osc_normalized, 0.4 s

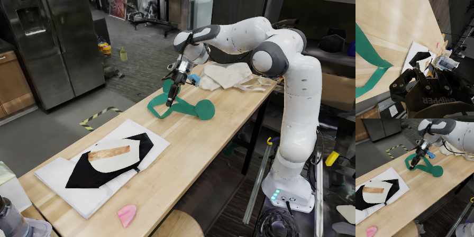R 578 -43 173, 5 71 -70, -27 69 67, 35. Camera 132 776 838, 34 -70 -63, -90 -44 1

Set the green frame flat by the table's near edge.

[0.025, -0.354, -0.043, -0.148, -0.014, 0.235, 0.20]
